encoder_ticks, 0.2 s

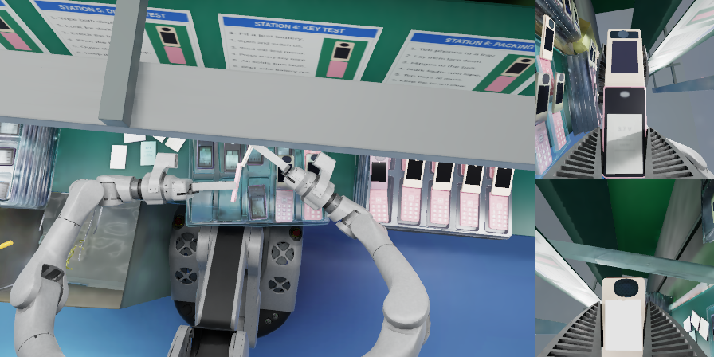R joints -9 -56 -124 -78 149 -15 61, 603 -80 210, 51 85 13, 19 3 -98, 51. L joints 53 43 43 -71 -98 58 -48, 494 -23 190, 12 -99 6, -18 3 98, 51. Camera 346 -137 1328, 15 2 -99, 9 -100 0
1942,1410,638,1158,3746,1875,2744,51,2655,2534,2533,1242,929,2713,1499,51

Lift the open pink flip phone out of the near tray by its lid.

1938,1414,639,1165,3749,1873,2751,91,2655,2534,2533,1242,929,2713,1499,41
